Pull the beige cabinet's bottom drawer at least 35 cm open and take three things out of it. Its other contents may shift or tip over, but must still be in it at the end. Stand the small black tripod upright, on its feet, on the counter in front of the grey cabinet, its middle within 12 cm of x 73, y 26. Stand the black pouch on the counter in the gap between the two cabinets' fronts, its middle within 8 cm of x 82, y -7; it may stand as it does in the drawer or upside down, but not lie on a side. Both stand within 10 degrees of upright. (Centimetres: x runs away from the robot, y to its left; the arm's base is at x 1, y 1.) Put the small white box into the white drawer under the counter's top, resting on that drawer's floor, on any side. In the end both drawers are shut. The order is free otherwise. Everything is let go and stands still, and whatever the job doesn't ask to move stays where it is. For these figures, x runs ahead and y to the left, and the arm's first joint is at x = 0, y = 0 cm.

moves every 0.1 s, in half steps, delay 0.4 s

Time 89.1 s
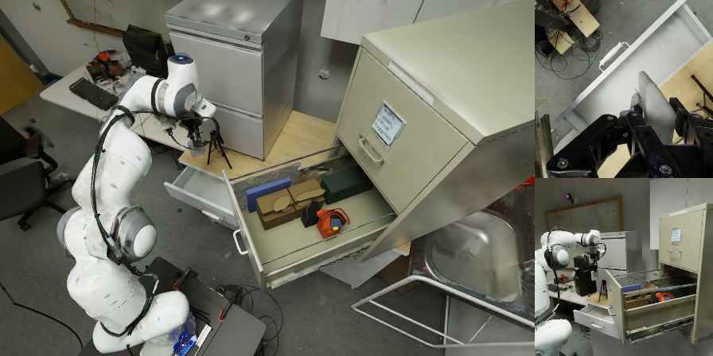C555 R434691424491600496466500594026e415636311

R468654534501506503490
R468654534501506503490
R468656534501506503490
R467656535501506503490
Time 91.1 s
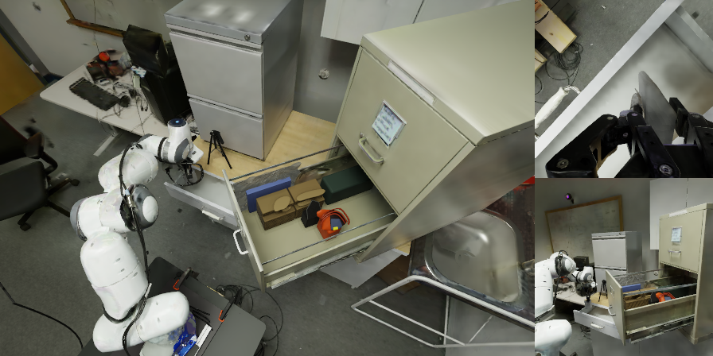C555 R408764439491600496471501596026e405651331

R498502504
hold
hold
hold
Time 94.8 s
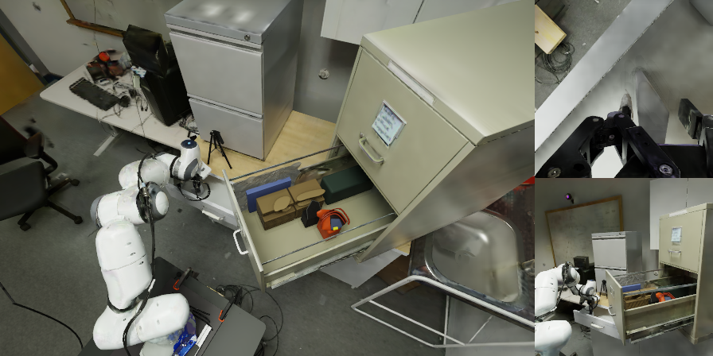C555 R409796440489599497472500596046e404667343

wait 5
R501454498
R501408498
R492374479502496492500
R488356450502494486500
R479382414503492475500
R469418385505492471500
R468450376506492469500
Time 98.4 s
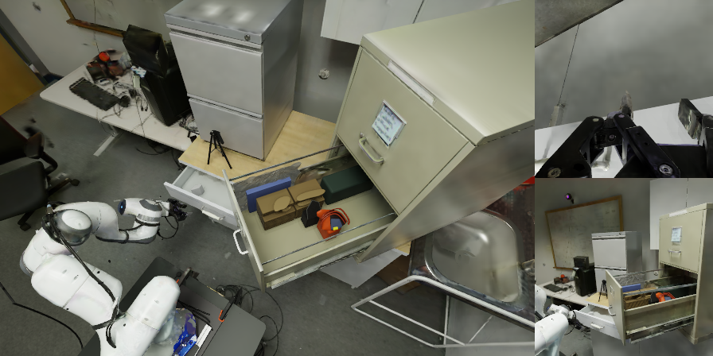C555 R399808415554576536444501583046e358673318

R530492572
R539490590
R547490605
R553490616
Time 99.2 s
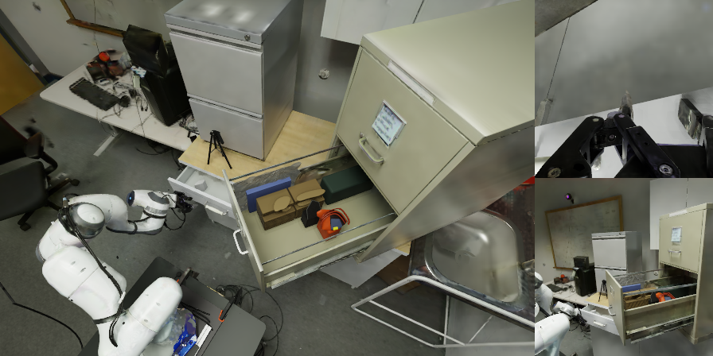C555 R404808426554576537444500583046e362676325

R552490614501500494500
R541490595501500494500
R539490590503500495500
R534490581501500494500
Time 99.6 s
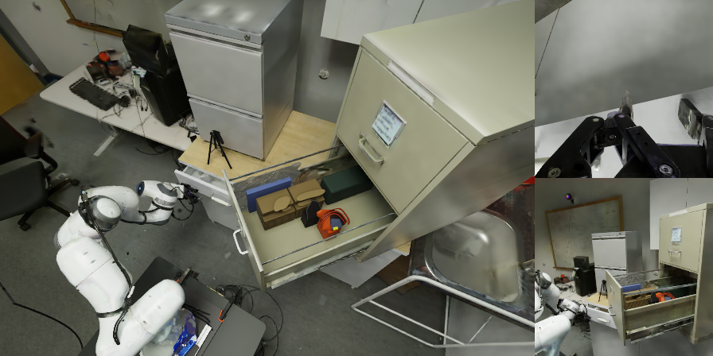C555 R410808439553576537443499582046e369679334

R531490575501500494500
R525490563501502494500
R523490558
R521490552
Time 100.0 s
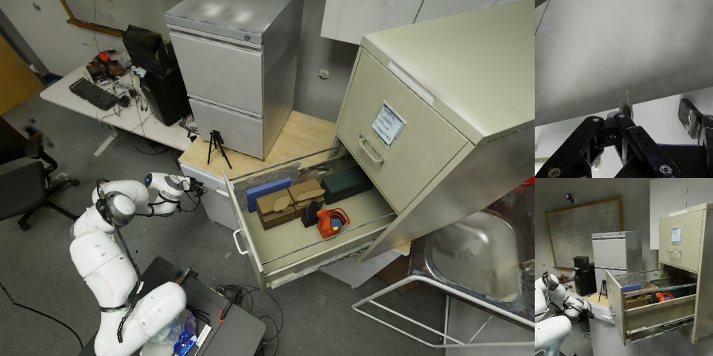C555 R416808450553576538443499582046e376683340

R520490547
R519490544
R521486548
R526486552
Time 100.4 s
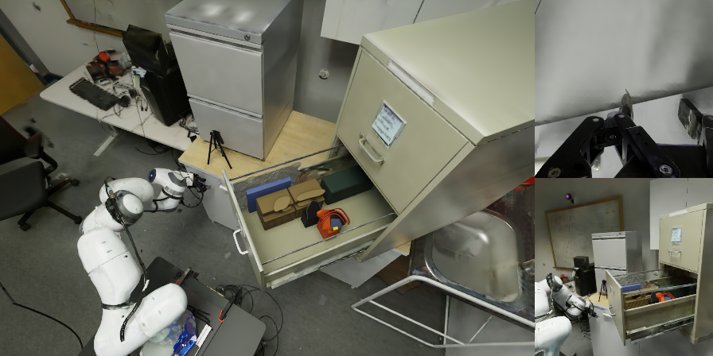C555 R419808457554576538443499582046e380687343

R528484558504498495500
R500500500500500500500
R500500500
R497498492
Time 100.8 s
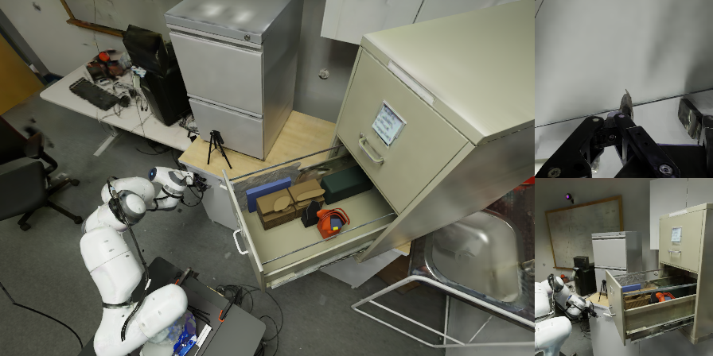C555 R419809458554576536444500583046e381688344

R497496492
R497496492
R497494492
R499494493
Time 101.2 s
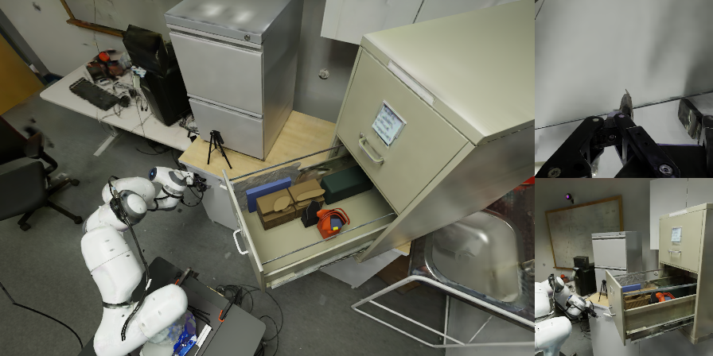C555 R419810458554577536444501583046e382688345

R498494495
R500492496
R502492496
R504490497
R504492497
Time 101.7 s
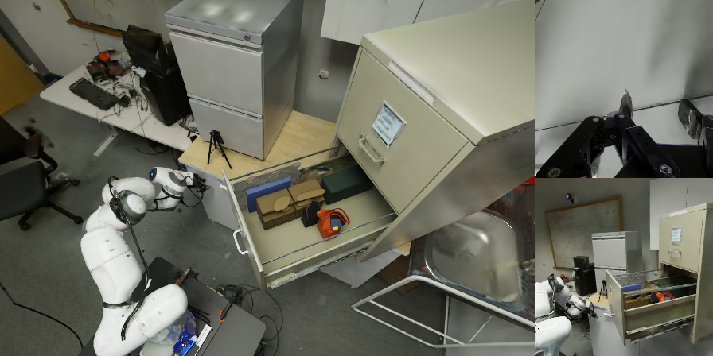C555 R418810458553577536444501583046e382688345

R503494499
R501494498
R498496499
hold
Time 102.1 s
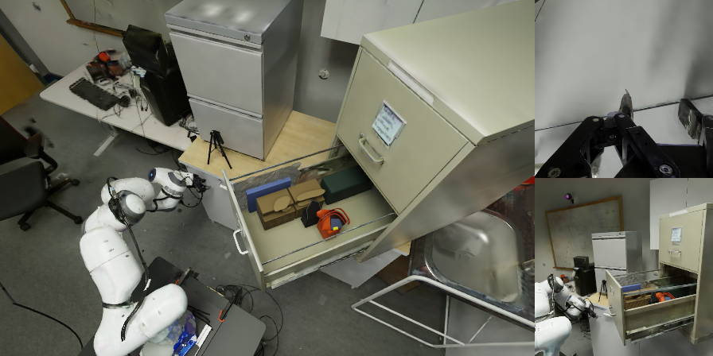C555 R418810457554576536444501583046e381688344

hold
hold
hold
hold
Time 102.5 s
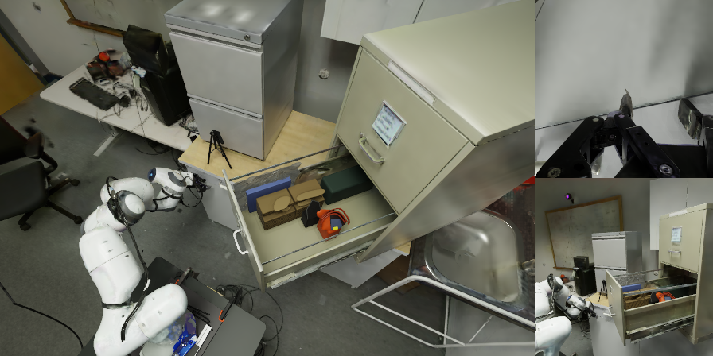C555 R418810457554576536444501583046e381688344

R475470473
R450440447
R450400429497496501536
R461370419495490502536
R497352419492486503533
R528346423488482506525
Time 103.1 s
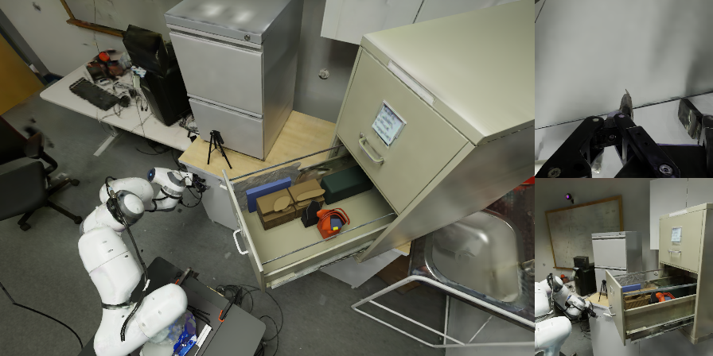C555 R417808456554576536444500583046e380685343

R545346429486478506516
R550346433485474508508
R546346436487472509500
R543348438487472509500
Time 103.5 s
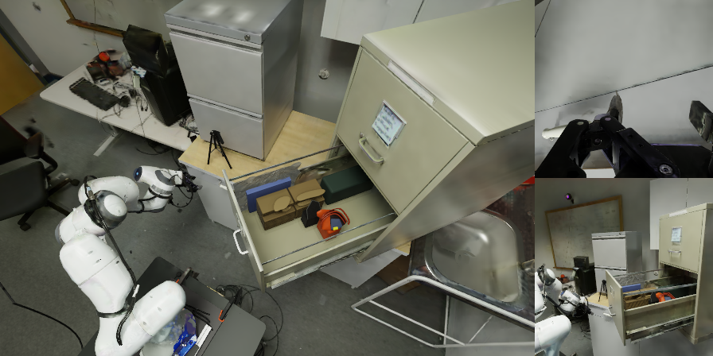C555 R411791448552576538441500581070e377670333

R541346442487470509500
R546344442488472507500
R550342442487472505500
R552340443488474503500
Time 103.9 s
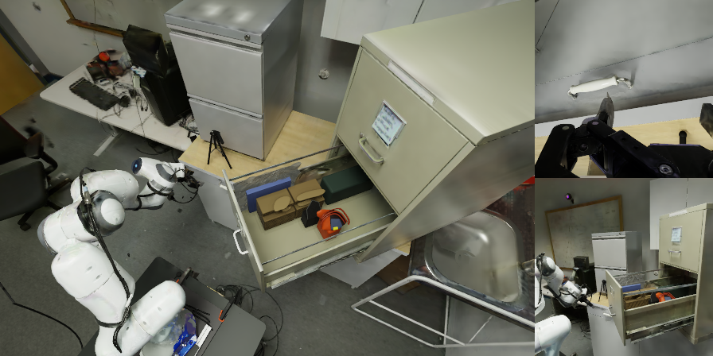C555 R418769440546580538434502575082e388650322

R552340443488474503500
R554340444488474503500
R555340445488474503500
R558342444488474503500
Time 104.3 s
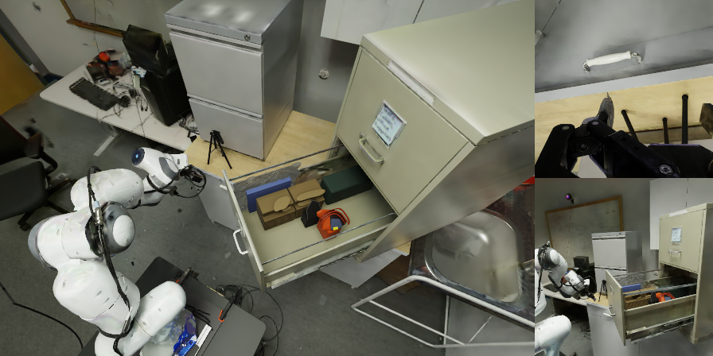C555 R423748433537584540425502566082e404635307

R563346444487474505500
R567348443487474505500
R580352445488474506500e559504409
R589356445489474504500e548508419
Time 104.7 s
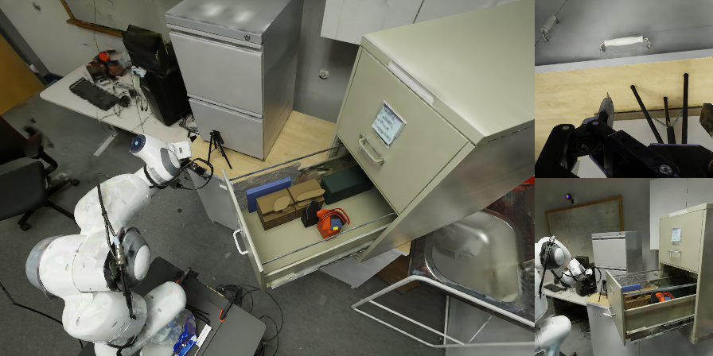C555 R430725425530587539417503556082e419629290

R603366443488474501500
R608374441489474499500
R618388439489474499500
R625398438489474499500
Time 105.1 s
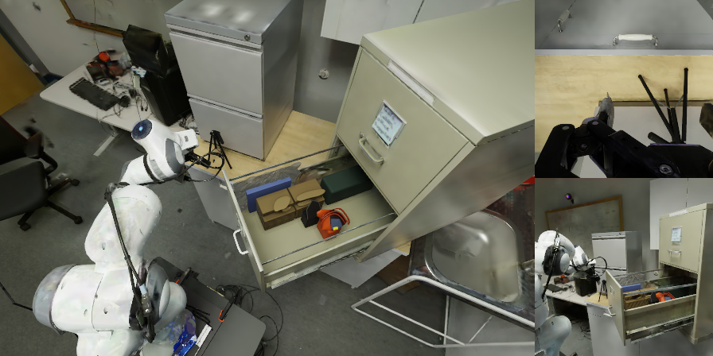C555 R438705416522590538411503545082e432628275

R637412437489474499500
R641420437489474499500
R645426439489474499500e510506485
R646428437490474497500e503502495
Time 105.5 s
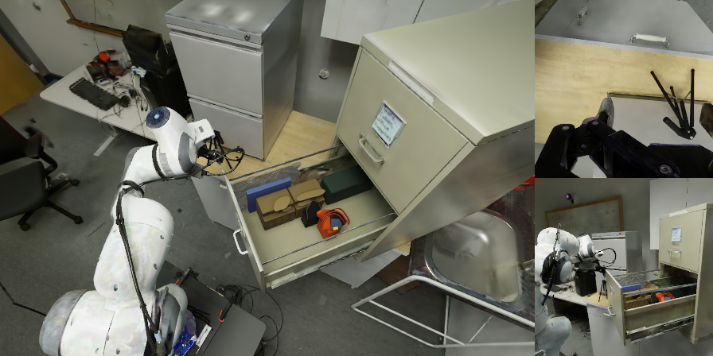C555 R453689407516592536406504533082e439631264

R647428438491474496500
R647428438491476496500
R647428438491476496500
R647426438489476495500
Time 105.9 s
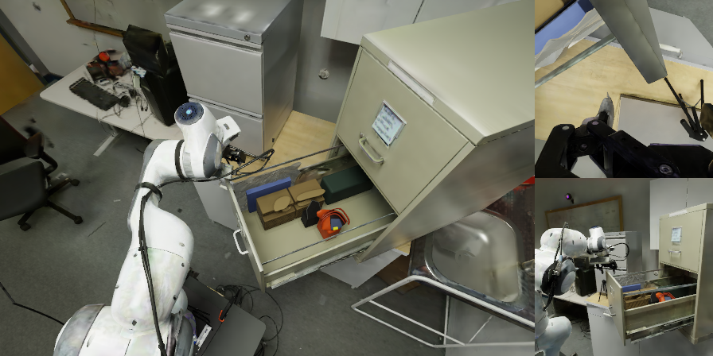C555 R473681397510593534402504519082e445634257

R647426438489474495500
R647426439489474495500
R648436440485474495500e500486582
R651442439483474494500e503486599
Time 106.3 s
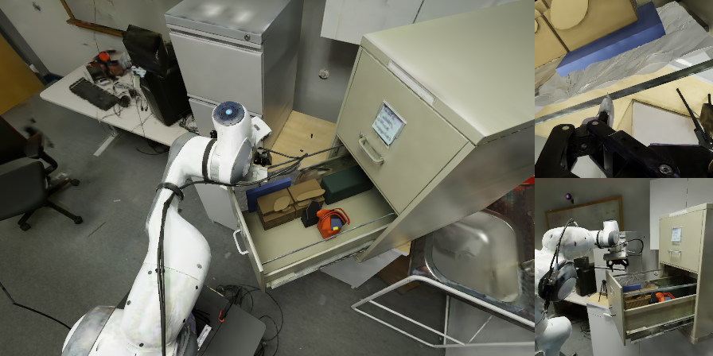C555 R494675386506595532400504506082e448635255

R648466442477474489500
R642482444471472486500
R616516453466474484500
R599540461462476482500
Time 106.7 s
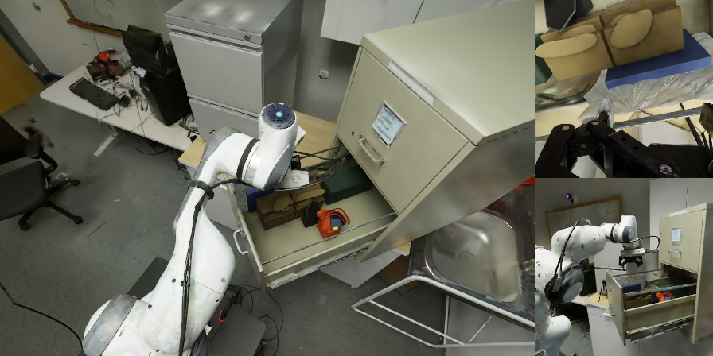C555 R514672376499596528400502492082e453637260

R580562467462478482500
R568572473463482485500
R562562477469484485500
R557548478473488487500
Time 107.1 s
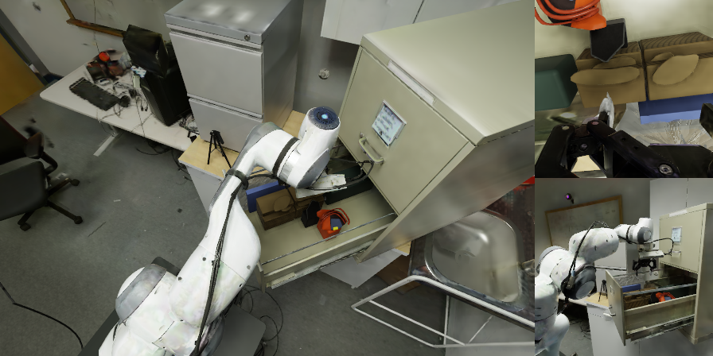C555 R533681370496599514403500477082e460640271

R549518477480492486500
R544494477486496487500
R539466474491498487500e499500506
R535448473495500487500
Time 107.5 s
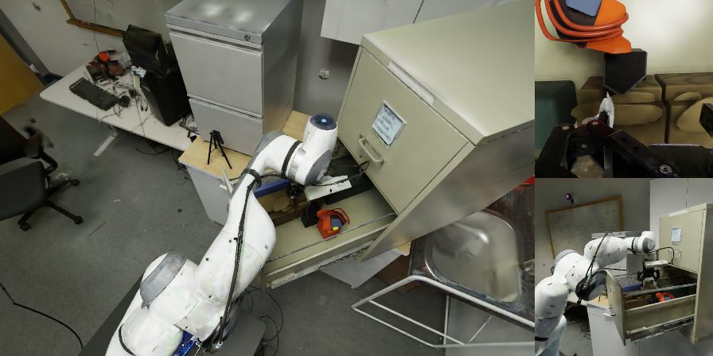C555 R540700368499600495406497466082e467644279

R533440474497502488500
R531436477499502488500
R530436479499504488500
R530436479499504488500
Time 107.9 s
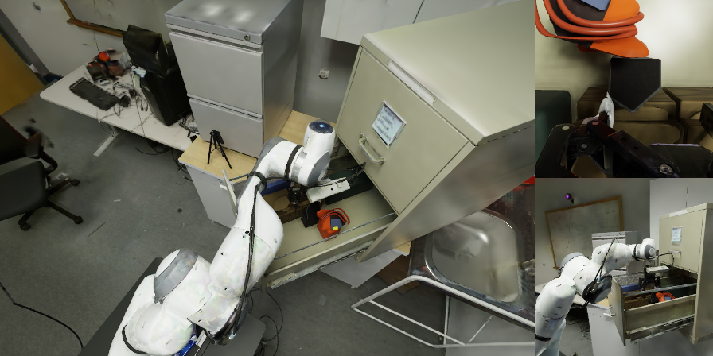C555 R542709368500599488407495463082e471648281

R524444483500502491500
R516460485499502493500
R507478490
R501492494
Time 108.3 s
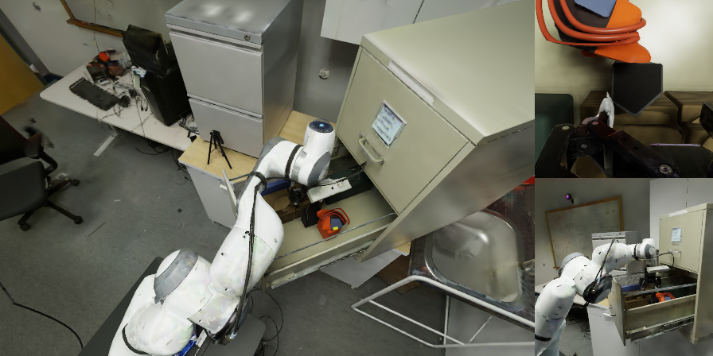C555 R543707367501599487407496463082e471648281

R500502496
R499506497
R499508497
R499508497
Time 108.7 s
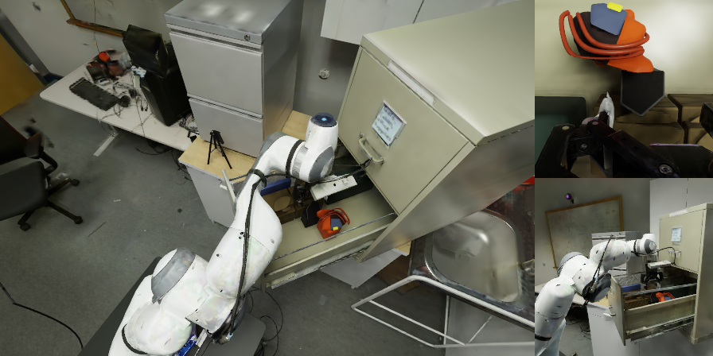C555 R546701366504599488407500464082e470647282

R499508497
R501506498
hold
hold
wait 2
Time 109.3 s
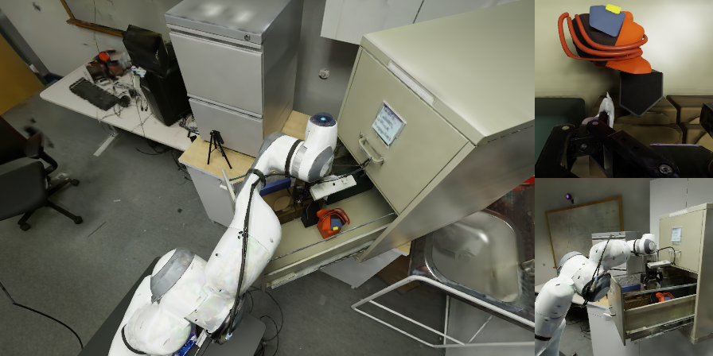C555 R545701365504599487407499464082e469647282

hold
R510536507504498500500
R519572511509496500500
R519604507508496502500
R513622500505496503500
R508608502
R503586504
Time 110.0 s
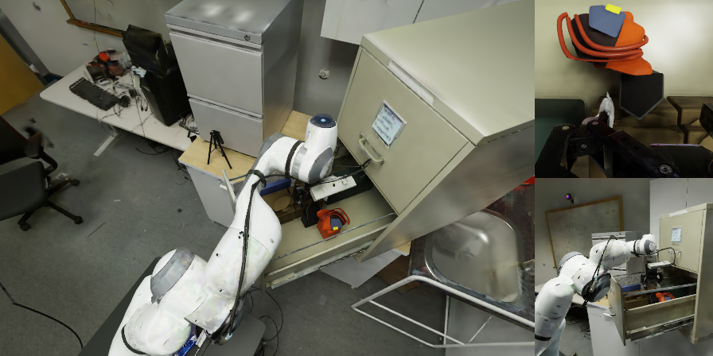C555 R546702365504599487407499464082e470647281

R500558509
R498538513
R499524515505502498500
R501516516505504498500
